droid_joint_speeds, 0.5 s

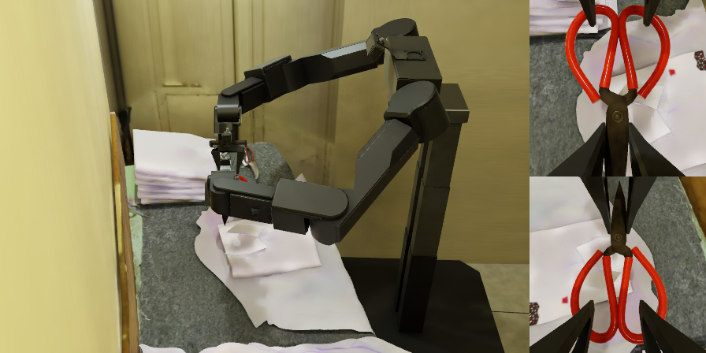R joints -69 5 72 -63 -68 39 57, 594 141 184, -4 62 -78, 100 5 -1, 44. L joints 62 -47 -61 66 69 -72 -55, 591 248 162, 3 -56 -82, -100 -6 0, 22. Torso joints 80. Base. Camera 430 1638 1251, 4 -81 -58, -100 -4 0

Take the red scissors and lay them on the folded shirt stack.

[0.04, -0.08, 0.04, 0.14, 0.12, 0.04, -0.12, 0.54, 0.00, 0.00, 0.00, 0.00, 0.00, 0.00, 0.00, 1.00, 0.000, 0.000, 0.000, 0.000]
